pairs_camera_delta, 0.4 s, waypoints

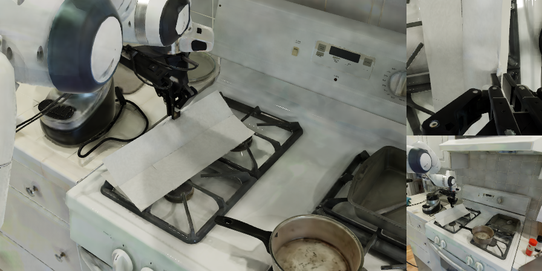R -66 -52 1153, 0 77 63, -70 -45 55, 8. Camera 804, 0 -77 -64

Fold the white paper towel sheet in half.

position x=-1 y=+0 z=+0 rotation rx=+0.2 ry=-0.2 rz=-0.2 grip=+30
